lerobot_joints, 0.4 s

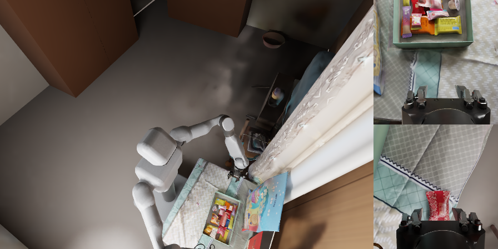R joints 23 54 -117 71 112 -32 -1, 457 -322 34, 0 2 -100, 42 -91 -2, 59. L joints -33 -42 108 -81 -43 12 39, 461 301 130, 0 -20 -98, -100 -8 2, 56. Camera 367 -347 1858, -25 47 -84, 88 47 0
{"right_j1.pos": 23.4, "right_j2.pos": 53.7, "right_j3.pos": -117.1, "right_j4.pos": 71.1, "right_j5.pos": 112.2, "right_j6.pos": -31.7, "right_j7.pos": -1.4, "right_grip.pos": 68, "left_j1.pos": -32.8, "left_j2.pos": -41.5, "left_j3.pos": 108.2, "left_j4.pos": -80.7, "left_j5.pos": -43.1, "left_j6.pos": 12.1, "left_j7.pos": 39.3, "left_grip.pos": 64}

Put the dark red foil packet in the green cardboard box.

{"right_j1.pos": 22.5, "right_j2.pos": 56.3, "right_j3.pos": -120.0, "right_j4.pos": 68.7, "right_j5.pos": 113.5, "right_j6.pos": -29.7, "right_j7.pos": -2.8, "right_grip.pos": 66, "left_j1.pos": -32.8, "left_j2.pos": -41.5, "left_j3.pos": 108.2, "left_j4.pos": -80.7, "left_j5.pos": -43.1, "left_j6.pos": 12.1, "left_j7.pos": 39.3, "left_grip.pos": 64}
